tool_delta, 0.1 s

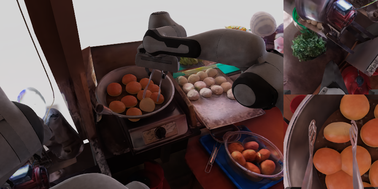R 69 704 907, 0 99 -15, -94 5 34, 58. L -307 576 342, 1 100 0, 50 0 87, 78. Camera 983, 0 67 74, 100 0 0

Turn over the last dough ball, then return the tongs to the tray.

R495511500495507497499 L500500500
